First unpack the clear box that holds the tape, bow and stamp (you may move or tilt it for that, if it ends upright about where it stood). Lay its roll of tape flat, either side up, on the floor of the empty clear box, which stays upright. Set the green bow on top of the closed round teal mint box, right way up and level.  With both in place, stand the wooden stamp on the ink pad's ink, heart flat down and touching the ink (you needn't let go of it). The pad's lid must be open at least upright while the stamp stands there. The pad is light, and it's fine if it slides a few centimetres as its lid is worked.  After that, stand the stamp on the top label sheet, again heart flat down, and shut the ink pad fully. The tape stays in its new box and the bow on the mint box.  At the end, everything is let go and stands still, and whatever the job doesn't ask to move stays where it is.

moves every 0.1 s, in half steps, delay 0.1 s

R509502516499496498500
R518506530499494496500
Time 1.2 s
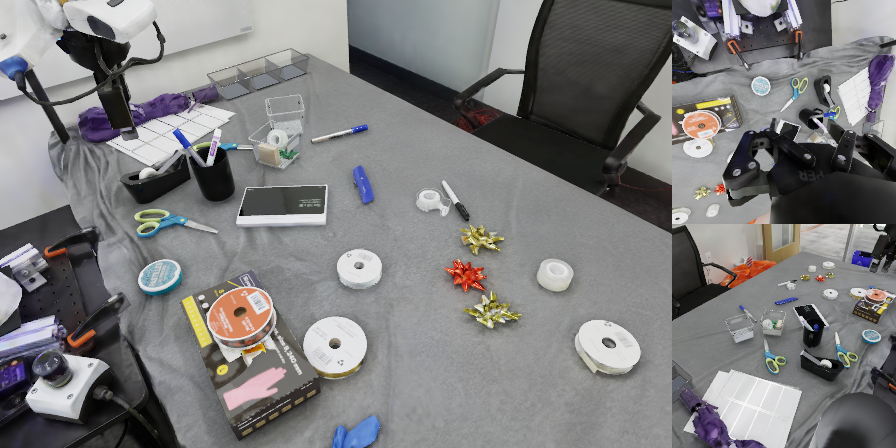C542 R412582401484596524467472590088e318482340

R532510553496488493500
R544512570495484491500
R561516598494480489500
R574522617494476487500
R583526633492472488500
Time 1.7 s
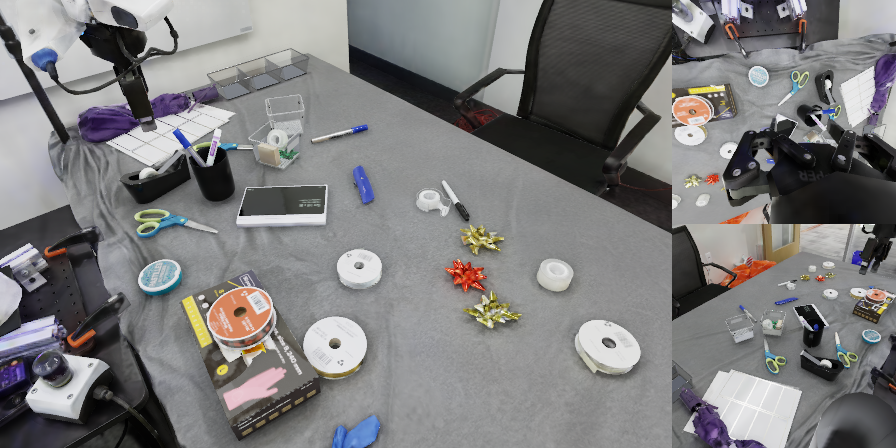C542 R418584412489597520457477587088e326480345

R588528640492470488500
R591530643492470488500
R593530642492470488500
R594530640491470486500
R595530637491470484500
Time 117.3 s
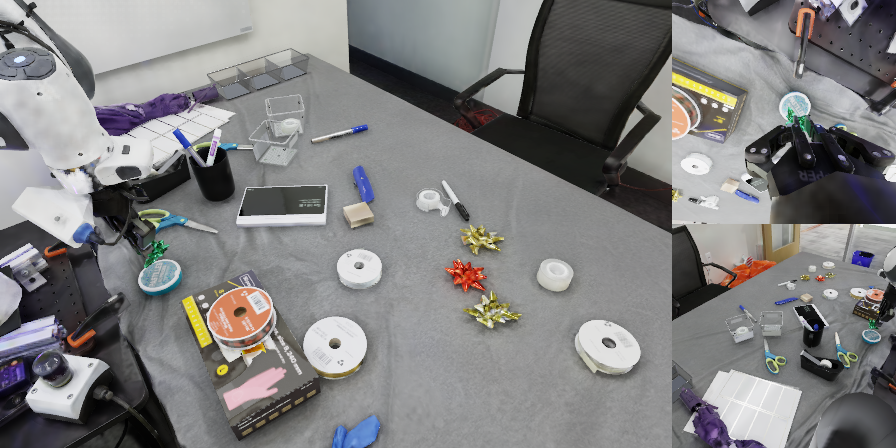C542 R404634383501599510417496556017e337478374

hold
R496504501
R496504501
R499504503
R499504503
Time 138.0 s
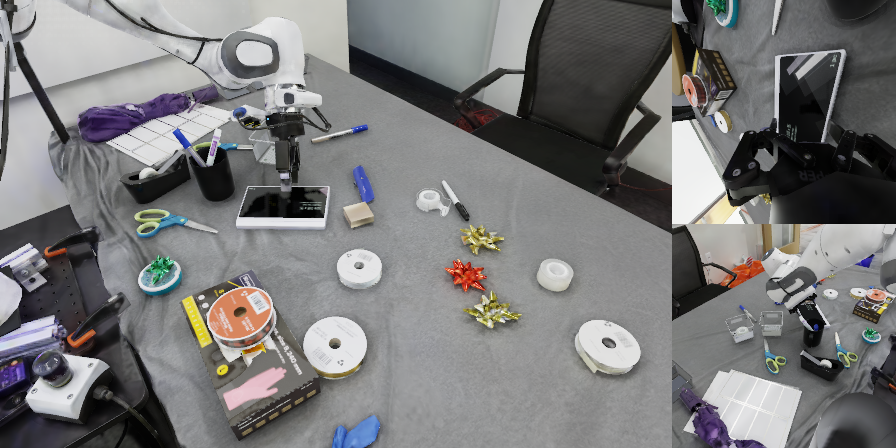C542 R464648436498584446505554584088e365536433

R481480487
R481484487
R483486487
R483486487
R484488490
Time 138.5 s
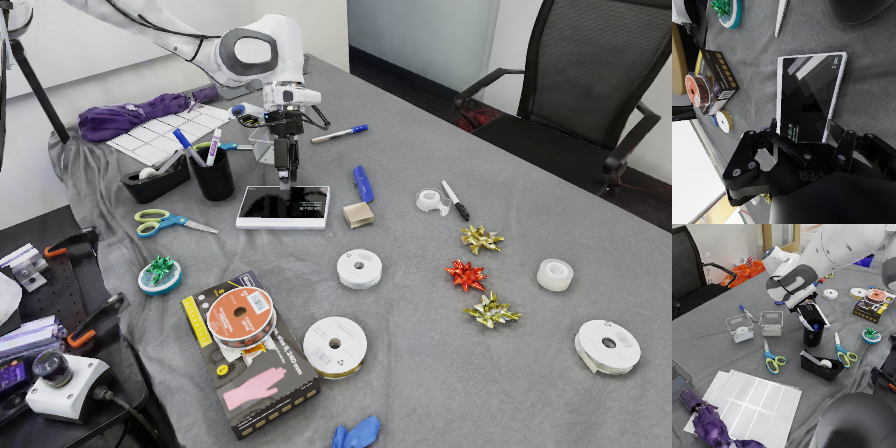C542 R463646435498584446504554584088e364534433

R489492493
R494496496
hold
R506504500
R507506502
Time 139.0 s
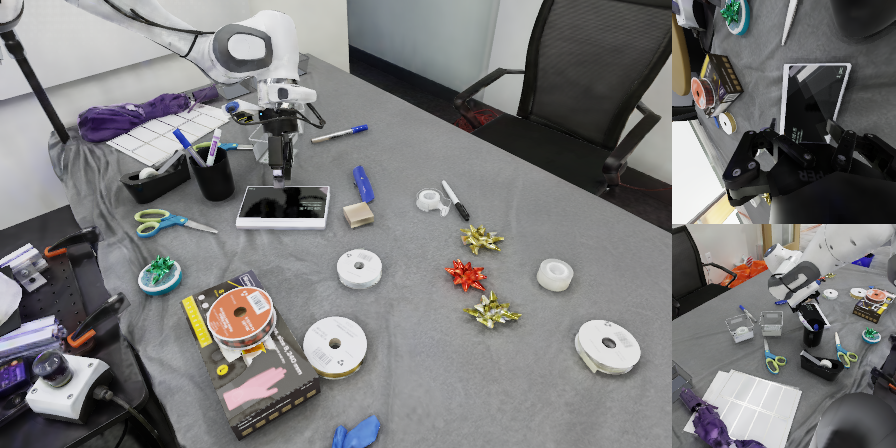C542 R460644434496584446503554584088e362532433

R508506504
R506506504
R504504505
R503504503
R503504503
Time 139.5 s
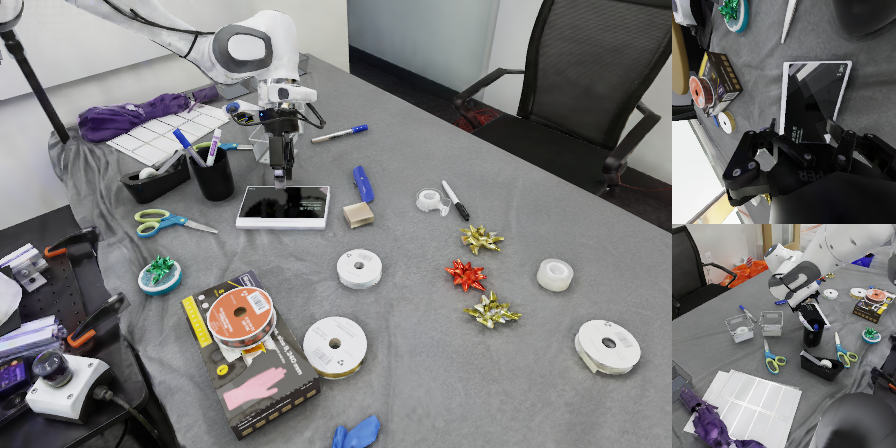C542 R461644434497585447503553585088e362531433

R503504503
R498504513500502500500
R495502523500504500500
R492502532500506500500
R489500537500510500500
R490500528500510500500
R492500520498508501500
R494512508498508501500
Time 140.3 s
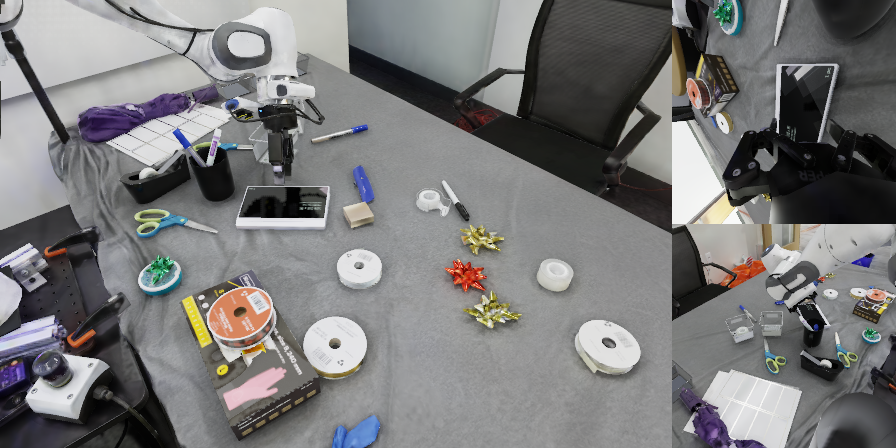C542 R460644438498585448504552585088e362532433

R492524502496506501500
R494536500496506501500
R496542499498506501500
R501534502498506501500
R506524504
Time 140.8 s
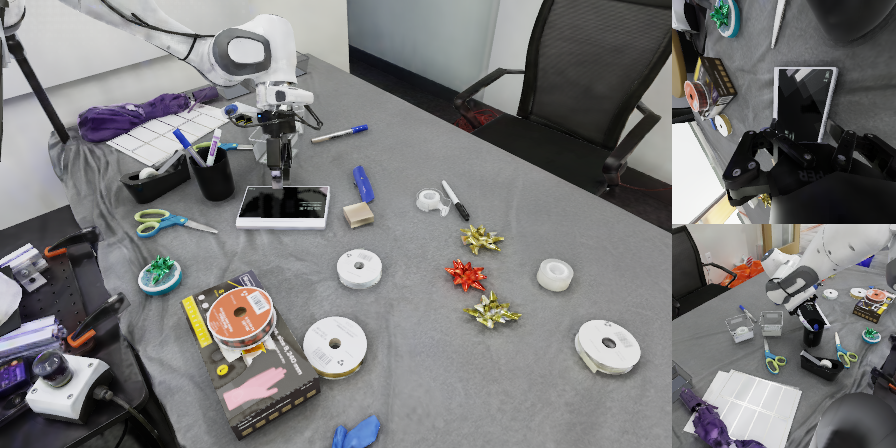C542 R458648437497584447504554584088e362534434

R508514498
R508508491
R507502489502506499500
R504496488
R502492487
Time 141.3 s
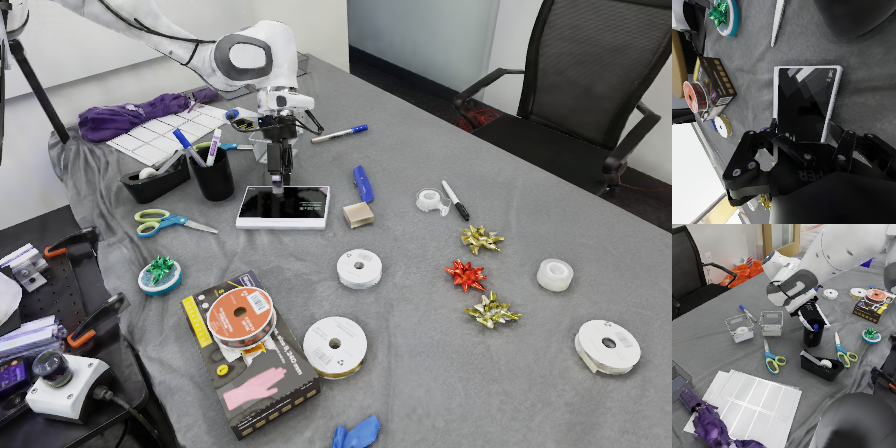C542 R459649436496584446505554584088e363535434

R500486487
R498480488
R498474488
R496464487500502500500
R492456484496502501500
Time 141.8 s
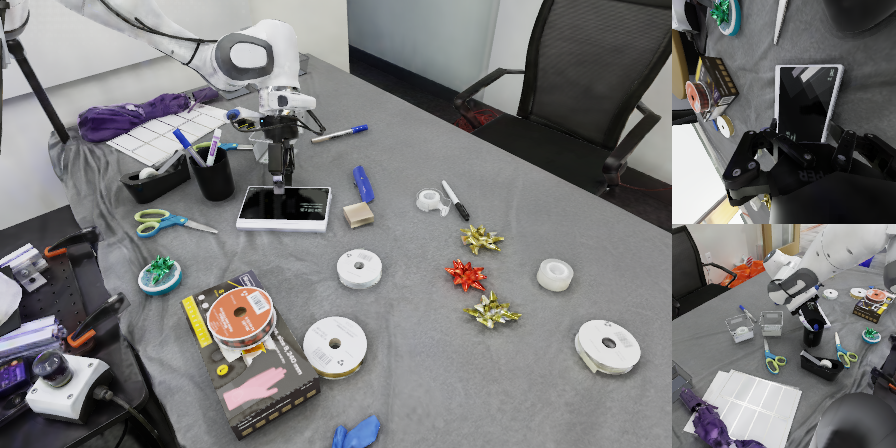C542 R460648434496584446506554584088e363535434

R489446480492500502500
R486438475489500504500e477482501
R482432464489502504500e474474498
R482428458489502506500
R480432446499502504500
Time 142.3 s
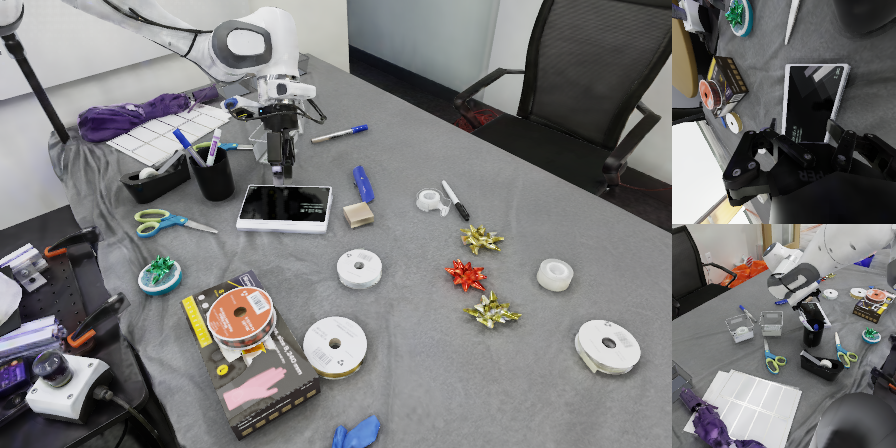C542 R461640431497582443507557582088e360531433

R479436435508502504500
R476446428520502504500
R475456424532500502500
R471470423542500501500
R465480425549502501500
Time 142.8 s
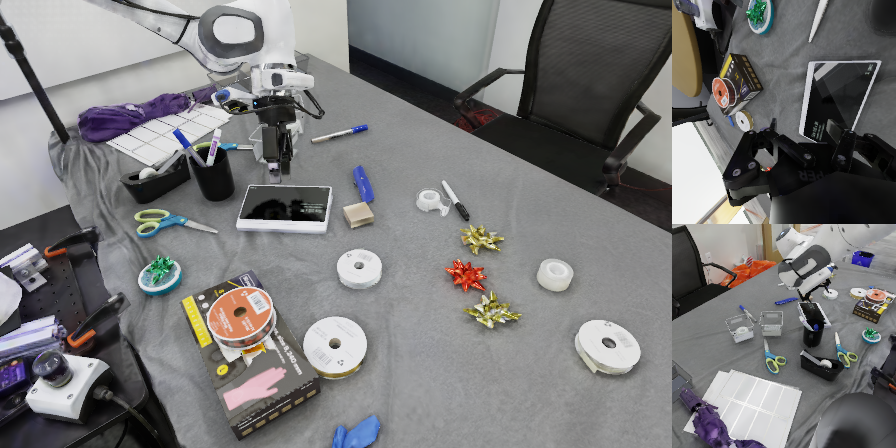C542 R462632421498586449507551586088e357522430

R460490429551502502500
R459496433551502502500e500394418
R462502441547500503500e508408422
R467504450540500501500
R474506460534500501500
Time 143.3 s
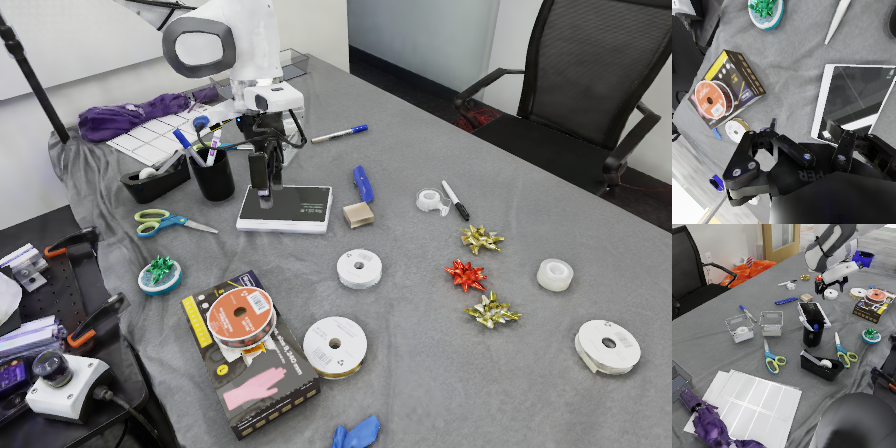C542 R459631405499597475507525597088e358506419

R482504478525500500500
R487504485519500500500
R491504490513500502500
R493506492511500501500
R497508490509502501500
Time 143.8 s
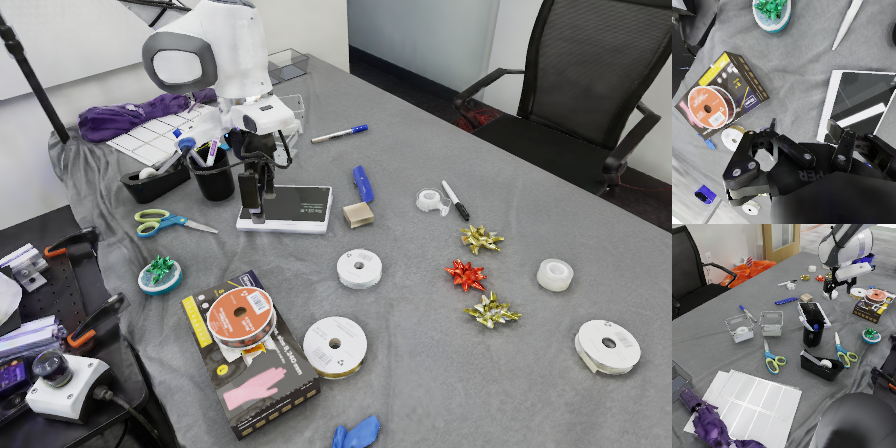C542 R457631400499599484507517598088e359500413

R498510488508502499500
R498510488508500499500
R498508488508500499500
R498506494509500501500
R498504501509500501500
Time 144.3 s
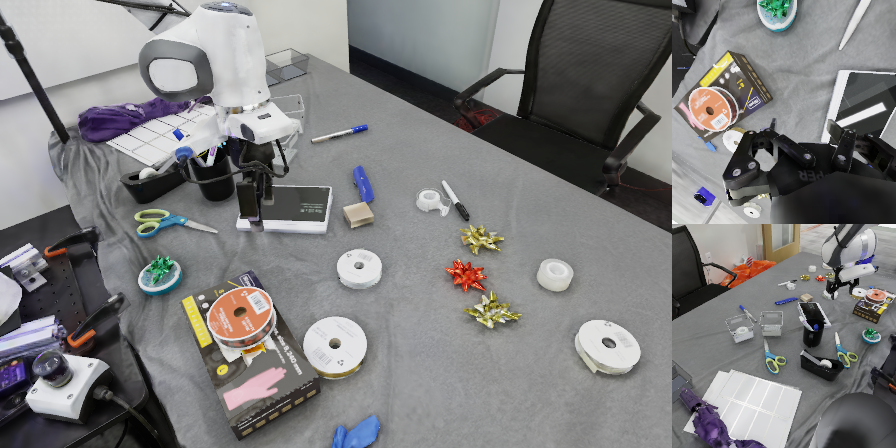C542 R456633396499599485507515599088e360500412

R500502506506502500500
R501500508506502500500
R501502508506502500500
R500502506506502500500
R499500504
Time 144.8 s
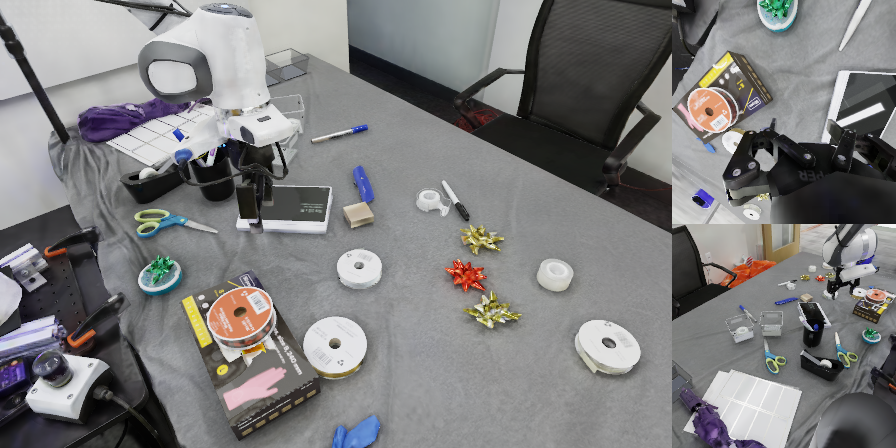C542 R456633397499599486508514599088e361499411

hold
hold
hold
hold
hold
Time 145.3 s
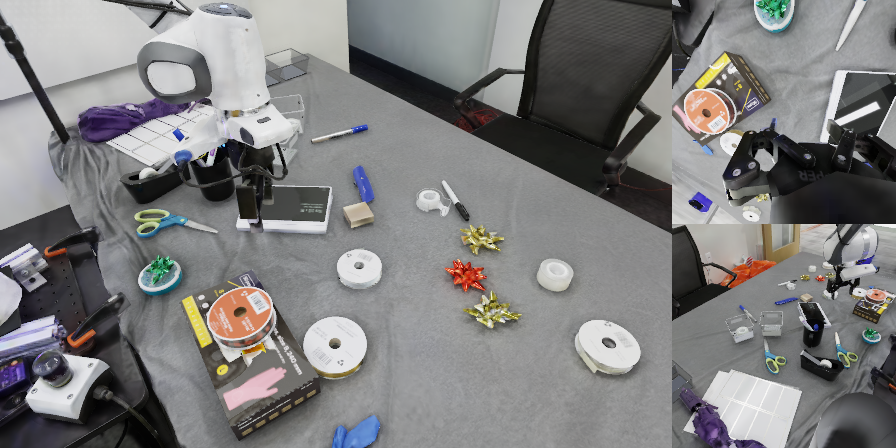C542 R456633397499599488508512599088e362498410

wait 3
R502502514492500501500
R505504528485500501500
R510506549477502501500
R512506563467502502500
R517510585453504505500
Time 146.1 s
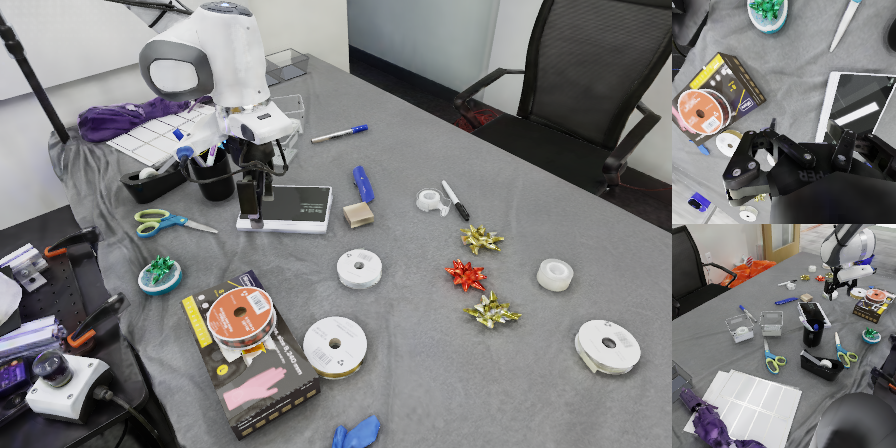C542 R456633403498599486508514599088e360501413

R522512598442504504500
R529516606434506503500
R533520607429506502500
R535526594429504500500
R537528581430502500500
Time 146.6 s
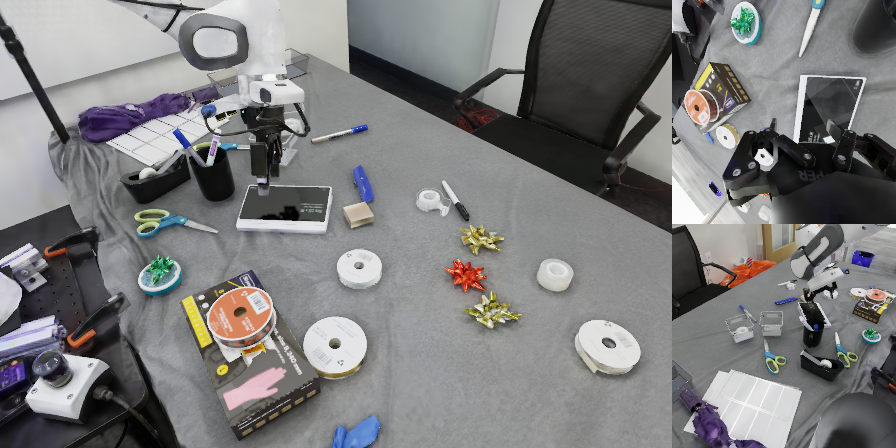C542 R456636425493592460507540591088e359517426

R537528562437502500500
R538524551441502500500
R535516535451504499500e556634522
R531506525461504498500
R525498513469502495500
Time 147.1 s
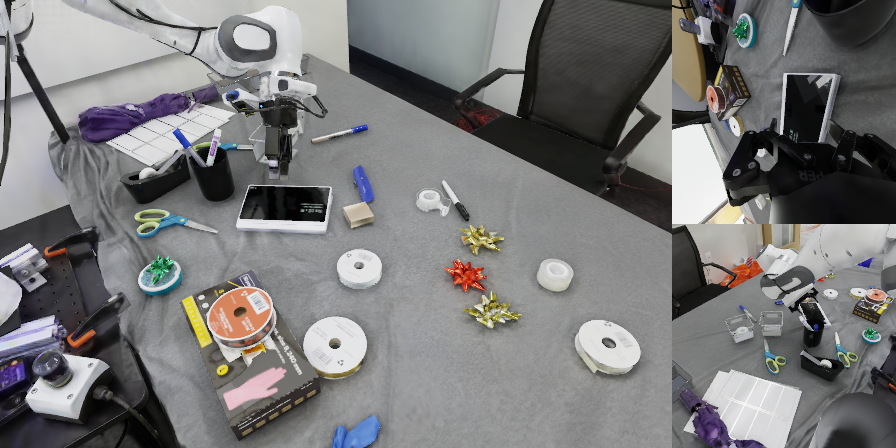C542 R459641436491579440506561579088e363537434

R518490505477502495500
R512484498481502494500
R507480496484502495500
R504478494484504495500
R504478492484504495500
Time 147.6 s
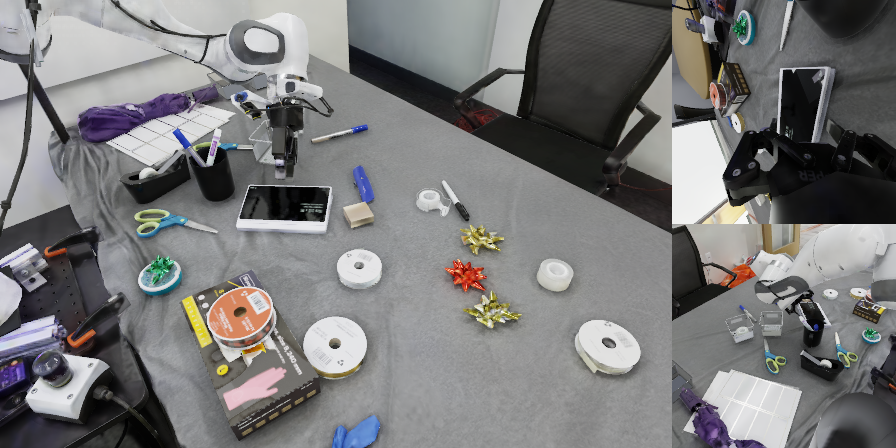C542 R461643438491575435506566575088e367544435

R504484494488502496500
R505492496491500497500
R503496497
hold
hold
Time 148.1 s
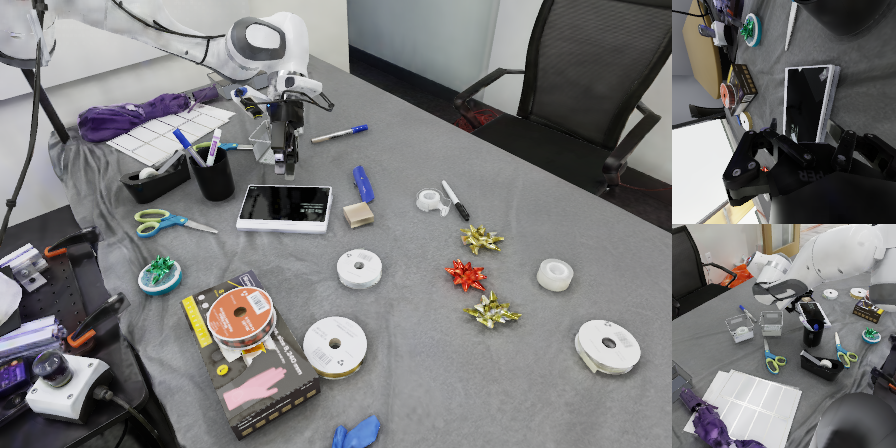C542 R461641437492571430508570571088e367546435

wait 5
R496512501
R497524499
R497536499
R497548499
R500542500
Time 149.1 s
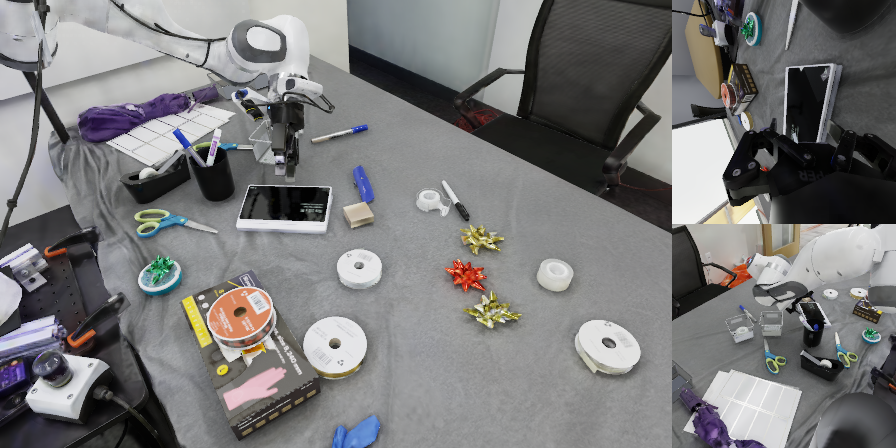C542 R461642437492571430507571570088e367547435

R504534505
R504524499
R504520492506502498500
R501518485508502498500
R499516477508502498500
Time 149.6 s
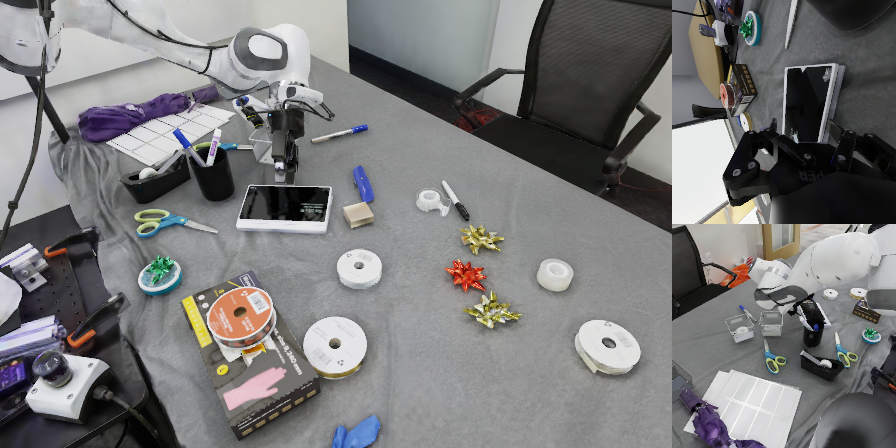C542 R461645435491570429507572569088e368549435

R498508480508500498500
R495496485508500498500
R492484490508500498500
R489474493508498499500
R489468491506498500500
